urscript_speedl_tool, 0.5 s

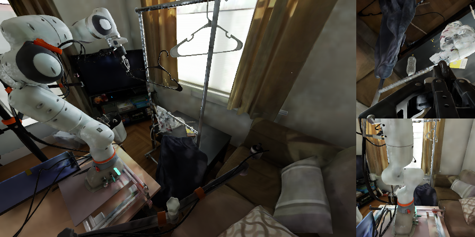R -335 251 894, 24 97 -1, -14 4 99, 8. Camera 1068, 0 57 82, 100 0 0

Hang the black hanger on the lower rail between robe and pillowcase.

speedl(in_tool([0.042, -0.031, 0.105, 0.00, 0.22, -0.02]), a=5)
rq_move(254)
